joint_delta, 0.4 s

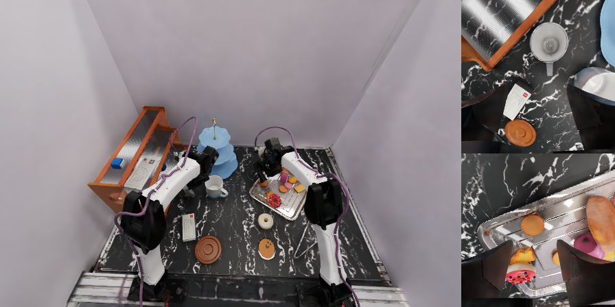R joints 19 134 119 -53 -6 -14, 485 -128 66, 32 21 -92, 56 -83 1, 65. L joints -23 107 94 -73 -38 -65, 355 239 149, 30 53 -79, 73 -66 -18, 91. Camera -77 50 847, 68 1 -74, 4 -100 2

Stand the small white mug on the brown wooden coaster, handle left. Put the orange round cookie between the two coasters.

R495496497504484492499 L555612616479389348501
